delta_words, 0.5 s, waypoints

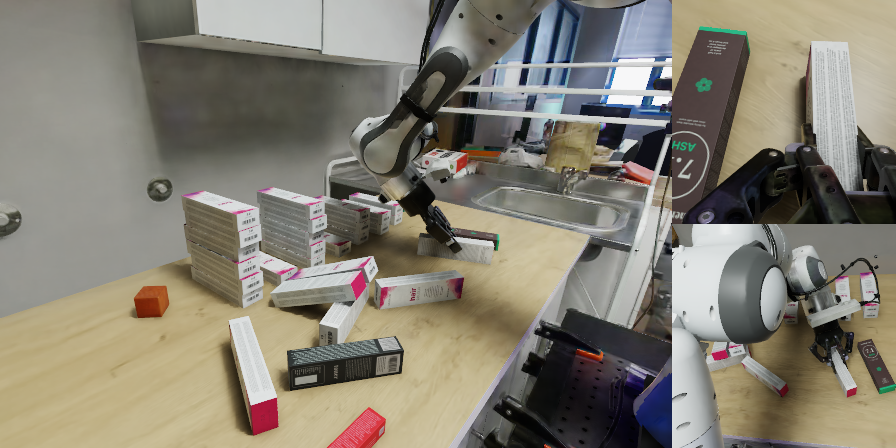R 283 332 760, 67 71 -20, -27 -1 -96, 29. Camera 365, 1 35 94, 100 -2 0

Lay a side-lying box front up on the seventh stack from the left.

R right 2 up 29 near 5 tipnear 2 ccw 4 tipleft 8 close 29
